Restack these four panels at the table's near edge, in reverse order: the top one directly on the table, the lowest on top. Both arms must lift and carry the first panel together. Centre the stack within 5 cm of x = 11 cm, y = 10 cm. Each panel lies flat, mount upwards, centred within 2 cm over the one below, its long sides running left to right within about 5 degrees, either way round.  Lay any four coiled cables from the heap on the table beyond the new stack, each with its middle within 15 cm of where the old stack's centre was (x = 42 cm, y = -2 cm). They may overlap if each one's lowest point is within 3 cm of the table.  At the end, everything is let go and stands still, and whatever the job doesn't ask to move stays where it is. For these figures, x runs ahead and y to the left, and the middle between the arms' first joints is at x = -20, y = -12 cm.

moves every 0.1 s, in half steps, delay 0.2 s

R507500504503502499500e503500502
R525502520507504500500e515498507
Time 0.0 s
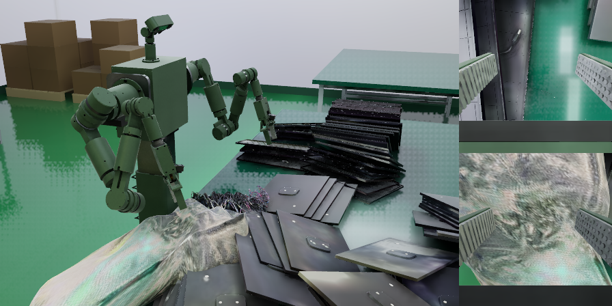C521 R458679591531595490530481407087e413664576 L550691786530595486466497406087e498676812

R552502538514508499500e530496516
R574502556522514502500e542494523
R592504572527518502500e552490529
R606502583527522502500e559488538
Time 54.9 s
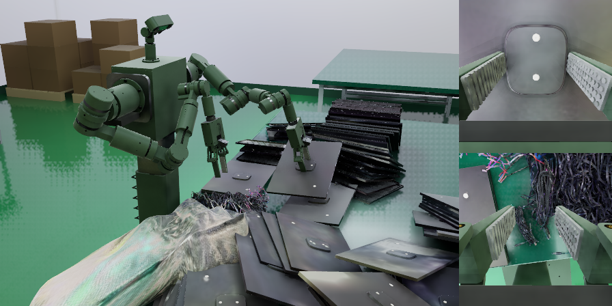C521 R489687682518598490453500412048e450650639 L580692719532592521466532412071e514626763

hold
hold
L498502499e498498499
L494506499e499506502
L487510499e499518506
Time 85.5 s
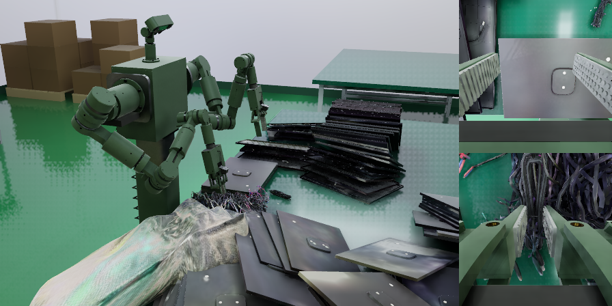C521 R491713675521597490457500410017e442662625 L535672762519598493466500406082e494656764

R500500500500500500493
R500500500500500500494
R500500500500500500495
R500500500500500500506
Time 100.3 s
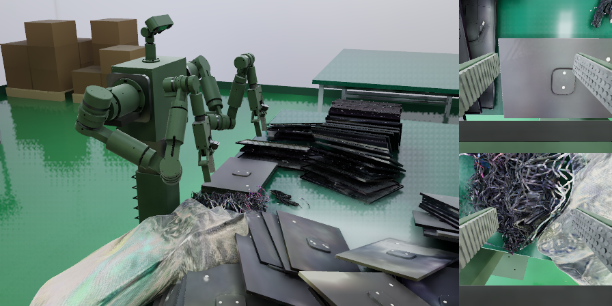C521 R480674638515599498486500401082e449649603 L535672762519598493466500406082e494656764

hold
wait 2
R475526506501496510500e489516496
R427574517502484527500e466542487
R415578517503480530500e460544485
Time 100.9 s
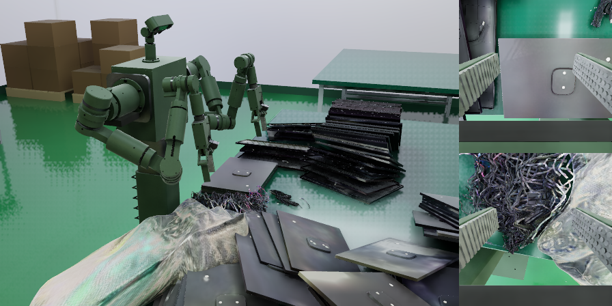C521 R477676639512599498488500401082e447650603 L535672762519598493466500406082e494656764

R456538506501490514500e479522492
R493508500
hold
hold
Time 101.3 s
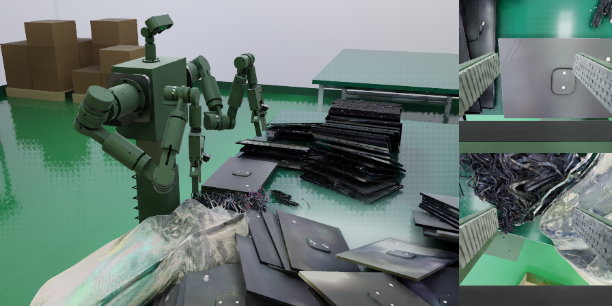C521 R467686641500600500497500400082e443655602 L535672762519598493466500406082e494656764

hold
R499502502500500500495
R499504502497500501495
R500504500496500502495
R499504502497498501492
R499504502497498501492e503490490
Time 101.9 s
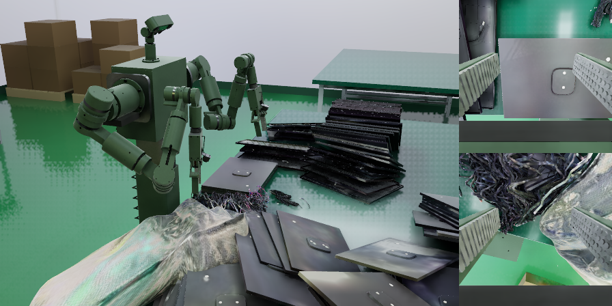C521 R467686641499600498496498400077e443655602 L535672762519598493466500406082e494656764

R499504502496498502492e504488489
hold
R500504500499500502492
R499504502499500502495
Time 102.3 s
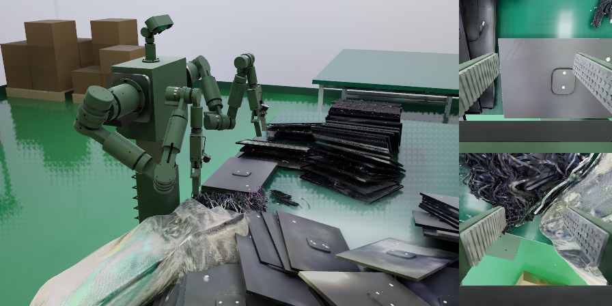C521 R467687642498600496498496400068e444654601 L535672762519598493466500406082e494656764

R499504502497500501492
R501506503497500501492
R501506503496498502495
R499504502496498502492
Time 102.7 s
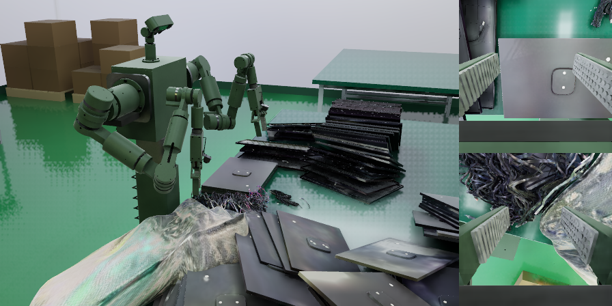C521 R467688642497600495498494400058e444654602 L535672762519598493466500406082e494656764

R499502502497500501495
R500502500500500500495
R500504500499498502492
R499504502496498502492
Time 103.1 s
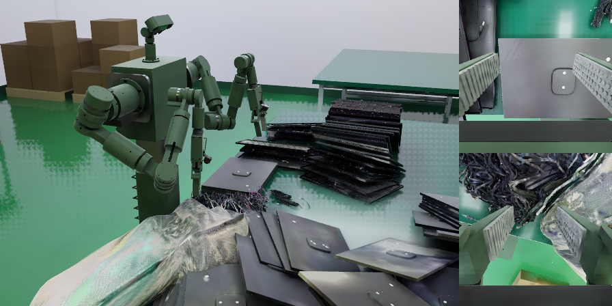C521 R467689642496600493499493400048e445653603 L535672762519598493466500406082e494656764

R499504502497500501492
R499506502497500501492
R499506502496498502492
R499502502497498501493
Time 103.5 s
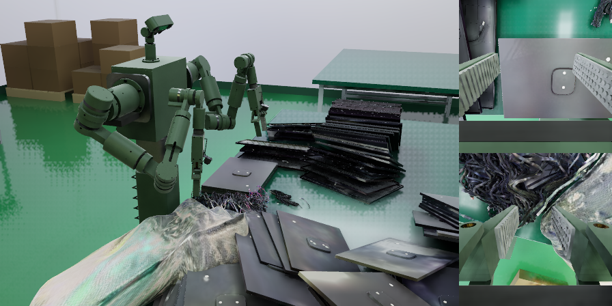C521 R466690642495599490499490400037e445653603 L535672762519598493466500406082e494656764

R500502500
R500504500
R500506500
R500506500
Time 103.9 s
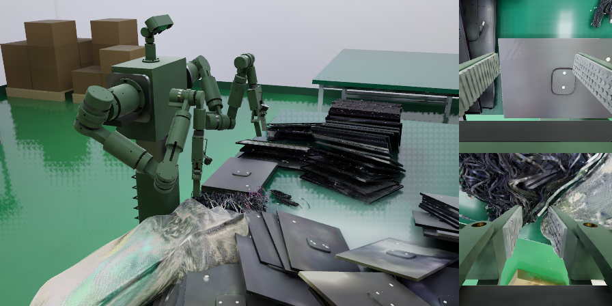C521 R466690642495599489500489401031e445653604 L535672762519598493466500406082e494656764

R500504500
R500504500
R500504500
R498506499
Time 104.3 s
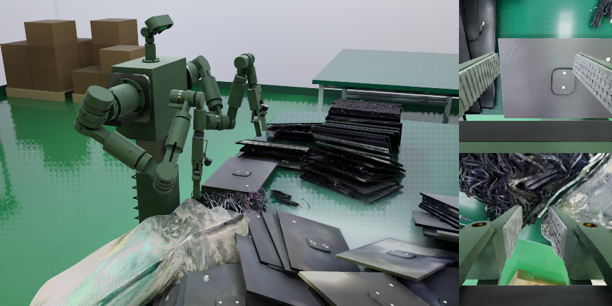C521 R466691642495599489500489401031e445654603 L535672762519598493466500406082e494656764

R498506499
R500504500
R500504500
R500506500
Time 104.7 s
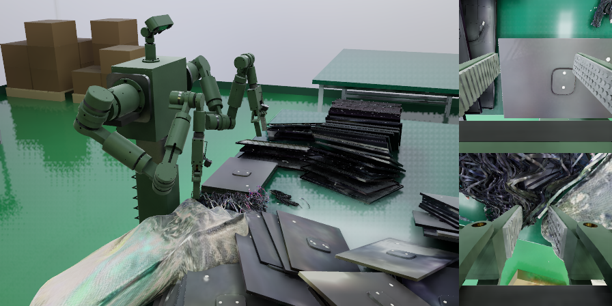C521 R466692642495599489500489401031e444654603 L535672762519598493466500406082e494656764

R500506500
R498504499
R498504499
R500506500
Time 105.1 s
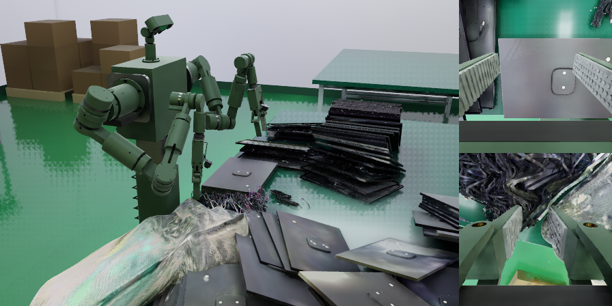C521 R466693642495599489500489401031e444655602 L535672762519598493466500406082e494656764

R500506500
R500504500
R500504500
R498506499
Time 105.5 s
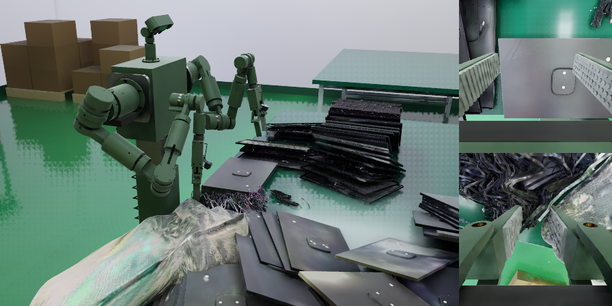C521 R466694642495599489500489401031e443655602 L535672762519598493466500406082e494656764

R498506499
hold
R500502500
R500504500
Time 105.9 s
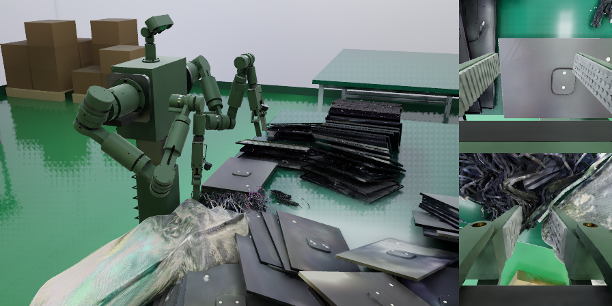C521 R466695642495599489500489401031e443656602 L535672762519598493466500406082e494656764

R500506500
R500506500
R500504500
R500504500
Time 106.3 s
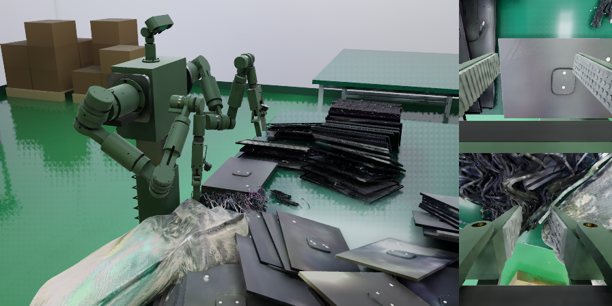C521 R466696642495599489500489401031e442656601 L535672762519598493466500406082e494656764

R498506499
R498506499
R500506500
R500504500
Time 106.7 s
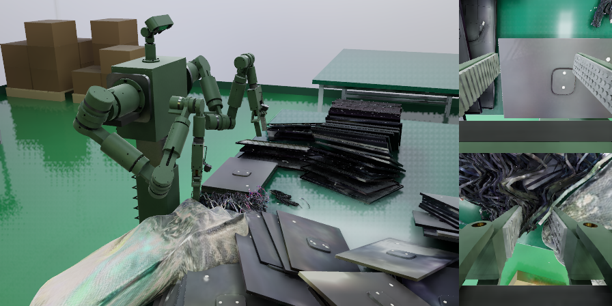C521 R466697642495599489500489401031e442656601 L535672762519598493466500406082e494656764

R500504500
R500506500
R498506499
R498506499
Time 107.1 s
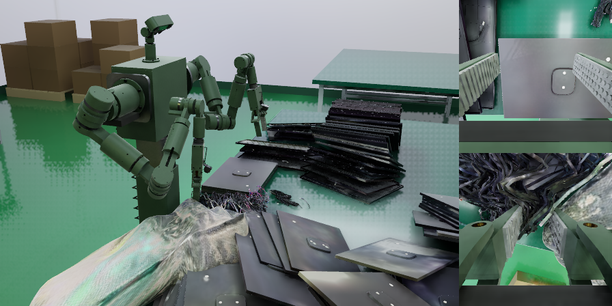C521 R466698642495599489500489401031e441657601 L535672762519598493466500406082e494656764

R500506500
R500504500
R500504500
R500506500e494510506
